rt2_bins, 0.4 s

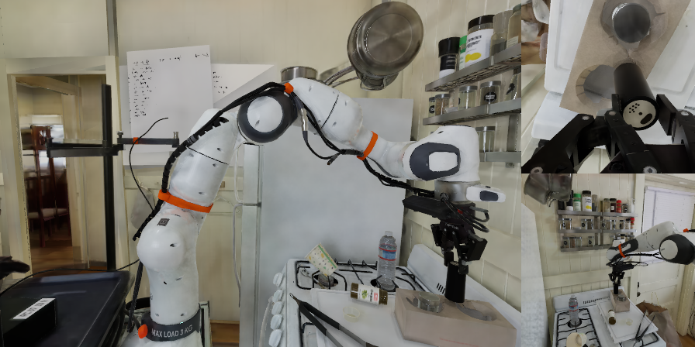R 685 -117 242, 9 -3 -100, 13 99 -2, 37. Camera 64 -611 522, 22 97 -10, 98 -22 3

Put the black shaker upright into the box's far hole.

0 136 112 128 128 127 128 254
